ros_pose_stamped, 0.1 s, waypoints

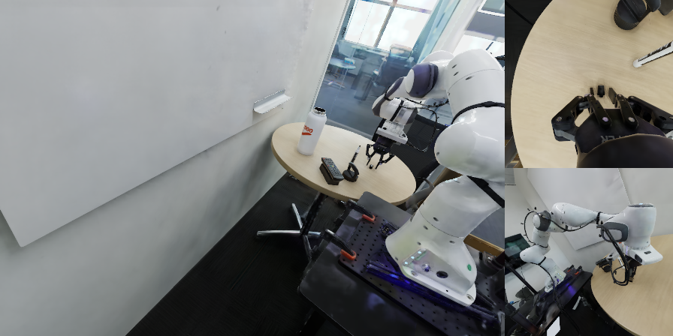R 585 237 17, -37 -3 -93, -10 100 1, 40. Camera -687 171 581, 72 43 -55, 60 -77 19
pose: {position: {x: 0.5847, y: 0.2372, z: 0.0168}, orientation: {x: 0.050, y: -0.981, z: 0.006, w: 0.187}}
gripper: {position: 0.0398}

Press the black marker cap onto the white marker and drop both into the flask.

pose: {position: {x: 0.5838, y: 0.2365, z: 0.0183}, orientation: {x: 0.049, y: -0.981, z: 0.007, w: 0.190}}
gripper: {position: 0.0397}
